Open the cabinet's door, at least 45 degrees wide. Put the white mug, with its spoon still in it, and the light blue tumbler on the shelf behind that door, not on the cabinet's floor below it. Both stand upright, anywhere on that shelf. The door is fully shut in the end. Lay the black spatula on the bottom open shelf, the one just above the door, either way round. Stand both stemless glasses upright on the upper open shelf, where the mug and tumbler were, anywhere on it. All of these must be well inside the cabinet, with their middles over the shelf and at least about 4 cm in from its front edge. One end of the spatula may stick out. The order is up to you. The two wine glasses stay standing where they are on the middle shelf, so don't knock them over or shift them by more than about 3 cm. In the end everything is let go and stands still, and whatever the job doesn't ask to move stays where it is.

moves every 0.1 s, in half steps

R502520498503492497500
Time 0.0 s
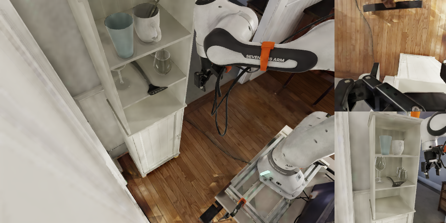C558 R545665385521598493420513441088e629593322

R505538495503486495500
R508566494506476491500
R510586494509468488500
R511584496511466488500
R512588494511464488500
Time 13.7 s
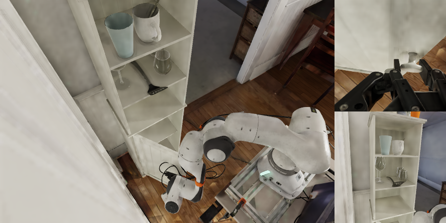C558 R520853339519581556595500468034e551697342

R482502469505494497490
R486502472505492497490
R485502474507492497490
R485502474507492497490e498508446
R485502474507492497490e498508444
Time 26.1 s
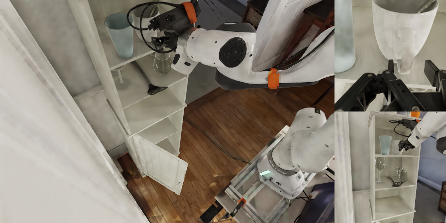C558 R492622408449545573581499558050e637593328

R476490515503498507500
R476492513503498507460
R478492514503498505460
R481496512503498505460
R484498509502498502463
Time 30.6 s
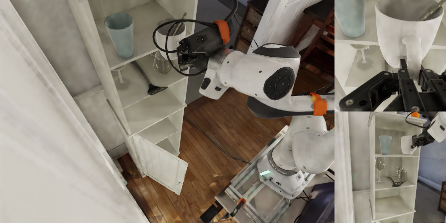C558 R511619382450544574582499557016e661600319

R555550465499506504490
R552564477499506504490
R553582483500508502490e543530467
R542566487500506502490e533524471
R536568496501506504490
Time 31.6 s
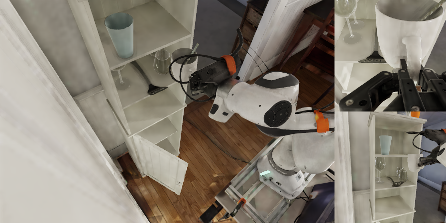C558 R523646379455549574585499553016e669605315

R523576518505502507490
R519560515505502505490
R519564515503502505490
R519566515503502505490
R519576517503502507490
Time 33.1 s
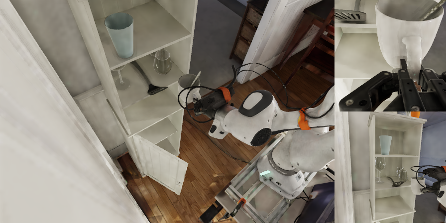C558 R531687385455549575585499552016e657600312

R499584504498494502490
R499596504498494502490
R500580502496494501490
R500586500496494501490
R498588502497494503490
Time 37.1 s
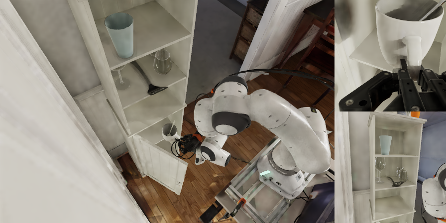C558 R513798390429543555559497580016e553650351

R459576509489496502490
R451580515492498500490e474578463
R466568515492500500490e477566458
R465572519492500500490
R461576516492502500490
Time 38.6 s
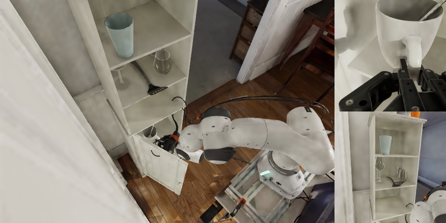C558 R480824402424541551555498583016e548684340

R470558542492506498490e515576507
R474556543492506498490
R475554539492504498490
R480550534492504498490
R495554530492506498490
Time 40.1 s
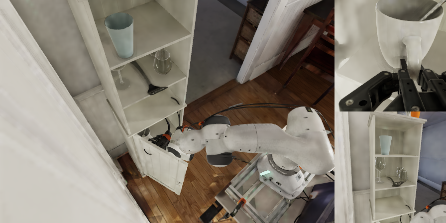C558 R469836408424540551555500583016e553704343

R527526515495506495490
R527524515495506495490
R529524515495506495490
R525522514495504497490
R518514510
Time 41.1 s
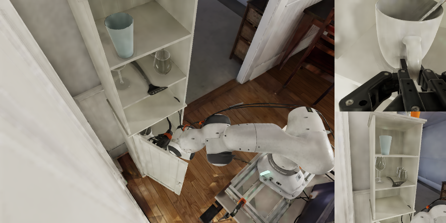C558 R472838411426542552557500582016e554705345

R506508493498500498530
R506508493498500498530
R506508493498500498530
R499502496500498500521
R493496496502498500512
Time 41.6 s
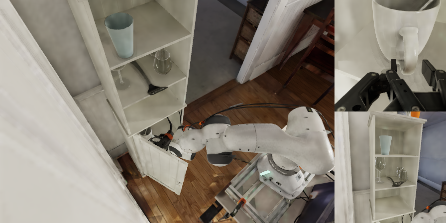C558 R474840410426543552558500582044e554705345

R491494496
R493494496
R497496497
R498498498
hold
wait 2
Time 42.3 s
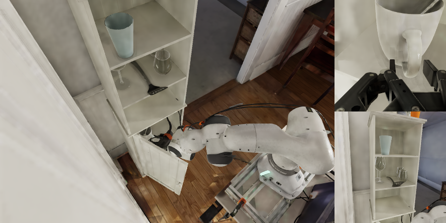C558 R472839410426543552557500582046e554705344

hold
R517488489
R534478477
R556464464
R572448455
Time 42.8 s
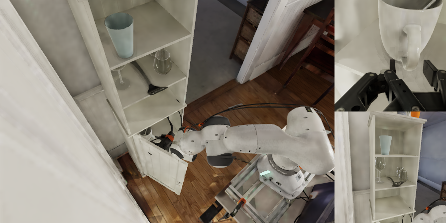C558 R476839407425542551556498583046e553703342

R577438452
R591412451494508499500
R603390454494510499500
R612368458492512498500
R589388471494512499500e480372436
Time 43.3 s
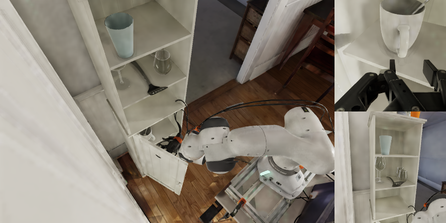C558 R489829399426544551557498582046e548688332

R592380474494514499500e489370434
R593372478496514501500
R603358481496516501500
R583382488498514502500
R580372490498514502500
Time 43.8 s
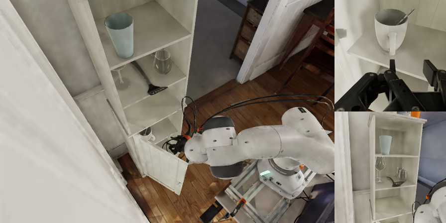C558 R503813394430547553559498580046e547669322

R576360489497516503500e524366456
R576342491497518503500e537348457
R559368493499514506500
R556360488497516503500
R550352489497516503500
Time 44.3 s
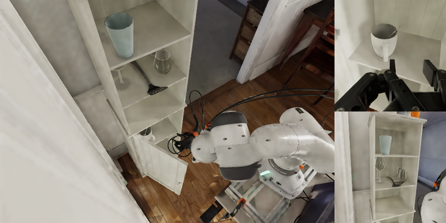C558 R511794391432547556563498578046e551651316

R549336493497518503500
R541322493497520503500
R532360493498518502500
R528358492496518501500
R526354494496518499500
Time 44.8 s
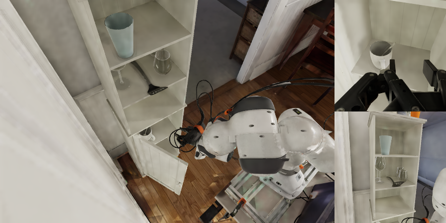C558 R514771390435547560567499574046e563628315

R524338495498518500500
R522326493498518502500
R522322486495518503500e692332602
R527324482491518502500e717344628
R531324482491518502500
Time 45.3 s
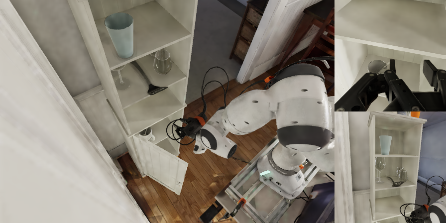C558 R513743390439544566572496569046e585606324

R530324484489518502500
R530330478487516501500
R525334473487512501500
R520336474487510501500
R516338483491510504500e718506589
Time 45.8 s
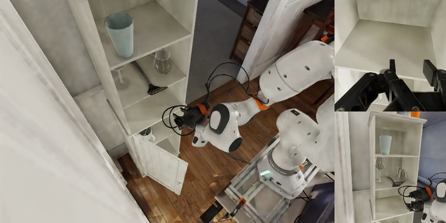C558 R511713388444545569577497564046e620594344

R511338486493508505500e689518560
R505342489497506505508
R498346489499506504508
R488350489499504504509
R479352491500504502500
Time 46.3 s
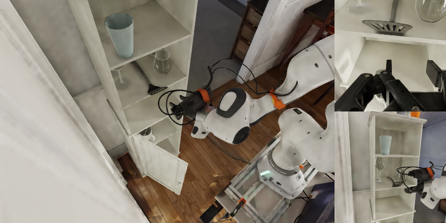C558 R507685384443544570577499563056e644597351

R469354493502502502508
R463358493502502502505
R456362494501500504509e515500489
R451366491501500504505e501496486
R447368490502498502511
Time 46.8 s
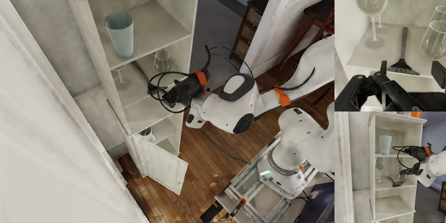C558 R499657382440539570576500565068e649598351

R445370491502498502506
R440372492500498502511
R436374491500498502506
R429376488500498502510
R425376487500496500505
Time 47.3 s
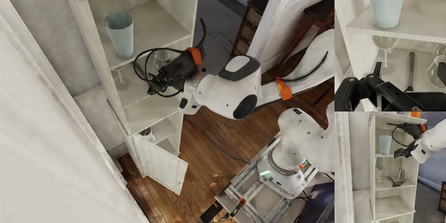C558 R489631381437535569574500568084e647597350

R414398507500498500506
R406416526e413478466
R419454531e421480468
R436484530
R452502528
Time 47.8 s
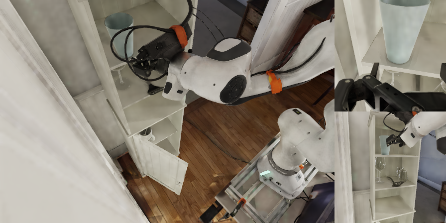C558 R478617383436533569573499568088e638594347

R464508524
R473508520
R480506516
R485506511494498501500
R490506508494498501500
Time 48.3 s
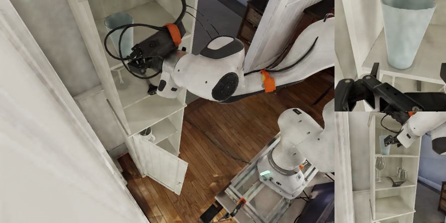C558 R475617385436533569573498568088e634594346

R492506508494500501500
R494506507
R493504505
R494502501
hold
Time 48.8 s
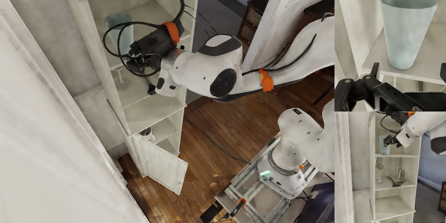C558 R474618386436534569573500568088e633594345

hold
hold
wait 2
R491500514
R479500530
R463500547
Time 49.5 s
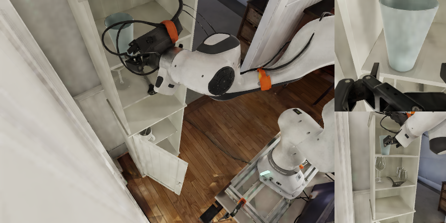C558 R472618388436535568573501568088e631594345

R450502556
R444502557
R441500552
R454498532
R461498526
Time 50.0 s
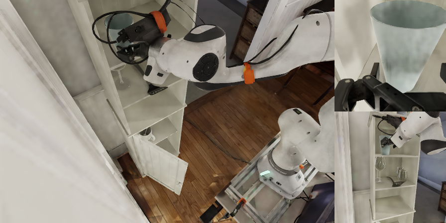C558 R465618398436535568573501568088e622593343

R466498521
R470498522
R472498524
R478500515
R486500509
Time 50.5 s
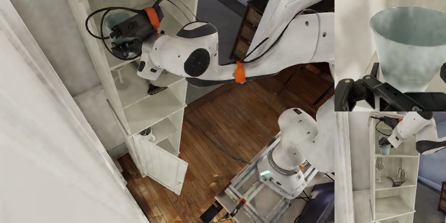C558 R461618401436535568573501568088e617594341

R491502502
R494502499
hold
hold
R498502500500498498460
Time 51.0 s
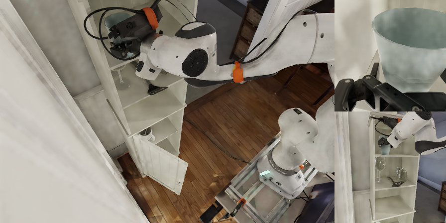C558 R460618402436534569573500568087e616594341

R498500500500498498460
R500500500500500498460
R500500500500500500460
R500500500500500500460
R500500500500500500460
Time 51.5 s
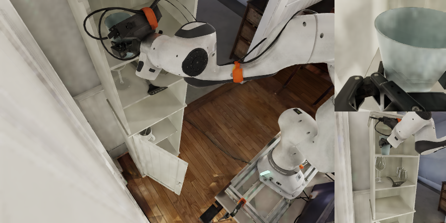C558 R460618402436535568573500569073e616594341

R500500500500500500460
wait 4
R502490498
R502480498
R503472497
R505468495
R505476495
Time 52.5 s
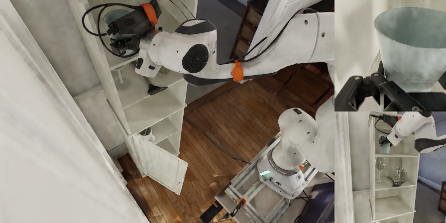C558 R459615402435535568572500569073e616594341

R507484495
R508492494
R508496494
R508496494
R508496494
R508496494
R507496495
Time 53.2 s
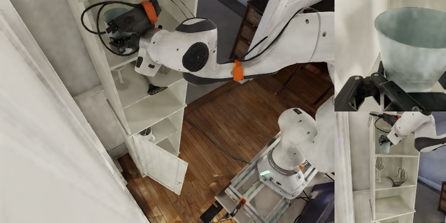C558 R459614401435534568572500569073e616594341

R507496495
R507498497
R506500499
R504502499
R502504498
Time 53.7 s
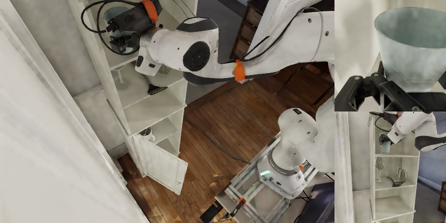C558 R460613401436534568573500568073e617594341

R502506498
R502506498
R502506498
R502504500
hold
hold
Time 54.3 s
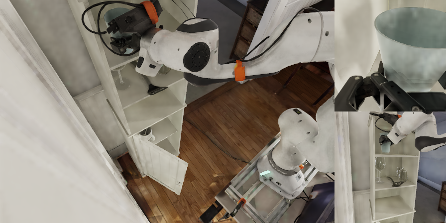C558 R460614401436535568573500569073e618594341

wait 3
R516500485
R533498471500504500490
R554498453
R571494442502506502490
R578496438501506504490
R584498437499506504490
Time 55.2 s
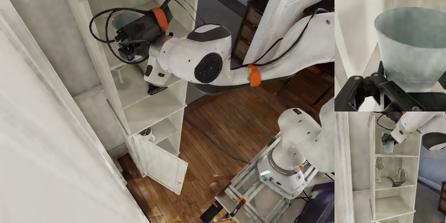C558 R469613392439536570575498566073e626593343

R586500438499506504490
R586500438499506504490
R563500457499506506490
R564508461501506506490
R566514462501506506490
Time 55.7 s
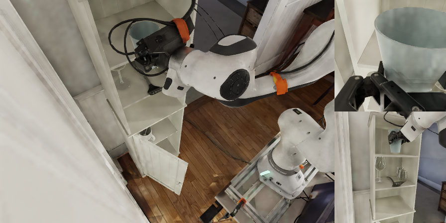C558 R483613382441536572577498564073e639595346

R573522457501508504490
R555516467501506504490e548508497
R555526474501504506490e550510497
R557540482499506506490
R567556487499508504490
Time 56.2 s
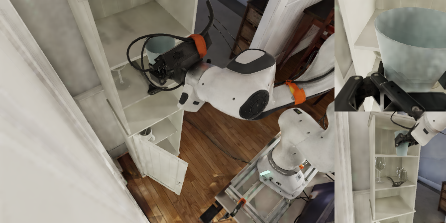C558 R493619374443536574578498562073e648596347

R551544493499506504490
R545552500499506506490
R543560510499506506490
R544574514499506506490
R532554513499504506490
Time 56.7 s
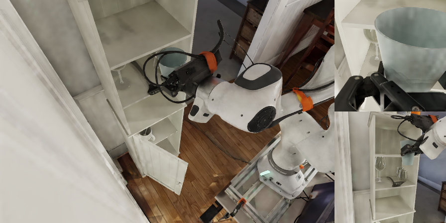C558 R502631373445538574580498560073e655599348

R529558517499504506490
R528560519499504506490
R530572523499504506490
R520556521501502506490
R518562521499500506490e516504485
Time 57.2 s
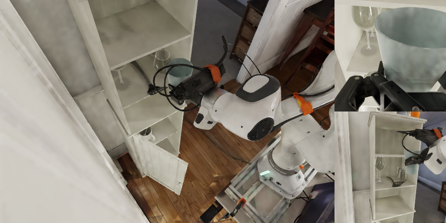C558 R508643375448538576581497558073e658600348

R518566521497500505490e516502485
R521578523497500505490
R516558520496500507490
R514562518496498507490
R516566518496498507490
